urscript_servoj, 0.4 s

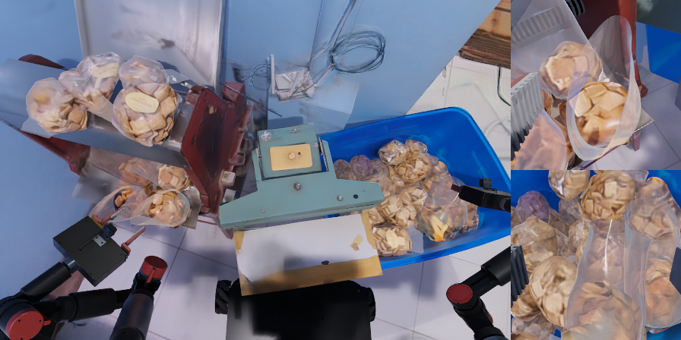R joints 135 -87 -40 -77 -5 92 -41, 538 -529 -102, 52 8 -85, -8 -99 -15, 70. L joints -120 -78 25 -132 -70 140 43, 353 490 105, 72 -48 -50, -62 -77 -15, 70. Camera 211 132 895, 35 4 -94, 4 -100 -3
servoj([2.3531, -1.5158, -0.6915, -1.3421, -0.0840, 1.6000, -0.7180]) # right
rq_move(1) # right
servoj([-2.0986, -1.3535, 0.4400, -2.3054, -1.2243, 2.4426, 0.7580]) # left
rq_move(0) # left

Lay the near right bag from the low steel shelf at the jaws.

rq_move(0) # right
servoj([-2.0924, -1.3552, 0.4336, -2.2945, -1.2007, 2.4238, 0.8015]) # left
rq_move(17) # left
